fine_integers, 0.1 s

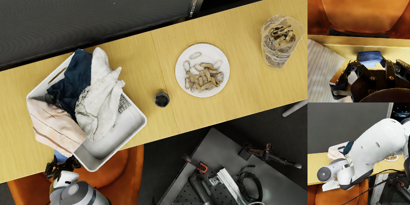R 776 183 11, 55 -37 -75, 55 83 -1, 63. Camera 546 -154 1315, 5 -5 -100, -80 -60 -1
77563,18277,1119,6971,23377,-2807,6344

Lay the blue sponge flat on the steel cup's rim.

77879,18248,790,6900,23237,-2635,2318
